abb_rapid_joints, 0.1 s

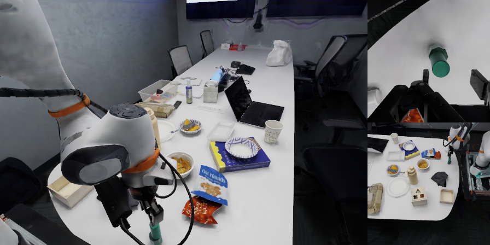R joints -2 -1 -33 -170 0 169 -9, 251 -177 147, -2 2 -100, 47 88 0, 58. Camera 27 -412 649, 76 37 -53, 41 -91 -4
MoveAbsJ [-2.0,-0.7,-33.1,-170.5,0.4,169.3,-8.6], vmax, fine, tool0;
g_MoveTo 57.6;

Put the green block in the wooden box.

MoveAbsJ [-1.9,1.1,-33.0,-170.9,6.3,172.7,-16.3], vmax, fine, tool0;
g_MoveTo 57.5;
